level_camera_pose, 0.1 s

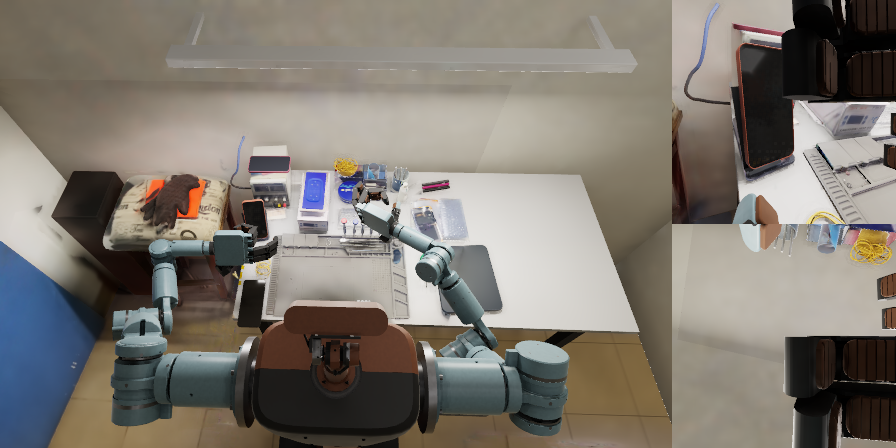R 139 1031 767, 54 -1 84, 81 27 -52, 100, tips -76 -56 119, -102 -167 115, -80 -183 111, -14 -81 61, 5 -92 52. L -288 1174 680, -2 62 79, 95 -24 21, 106, tips -77 59 117, -99 175 111, -77 191 106, -12 82 61, 8 92 53. Camera 1271, -1 84 54, 100 1 0
R535758442554499584581527448100t500500500i500500500m500500500r500500500l500500500 L428793420498562579595476521106t500500500i500500500m500500500r500500500l500500500

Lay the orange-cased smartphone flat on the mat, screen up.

R535758442554499584581528448103m500501500 L428792426494547588595475519110t500501500i500499500
